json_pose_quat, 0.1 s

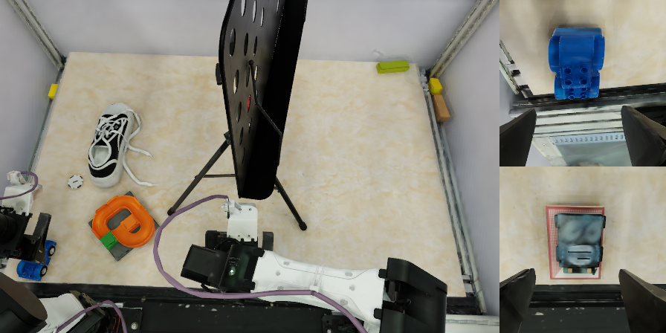R 136 -14 80, 52 -1 -85, 0 -100 1, 82. L 138 470 79, 7 -2 -100, -11 -99 1, 83. Camera -7 -29 884, 42 0 -91, 3 -100 1
{"right": {"position": [0.136, -0.014, 0.080], "rotation": [0.006, 0.963, 0.003, 0.270], "gripper": 0.082}, "left": {"position": [0.138, 0.470, 0.079], "rotation": [0.008, 0.998, -0.054, 0.036], "gripper": 0.083}}

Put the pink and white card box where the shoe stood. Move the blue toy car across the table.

{"right": {"position": [0.141, -0.011, 0.051], "rotation": [0.005, 0.963, 0.002, 0.271], "gripper": 0.083}, "left": {"position": [0.146, 0.469, 0.057], "rotation": [0.010, 0.995, -0.066, 0.075]}}
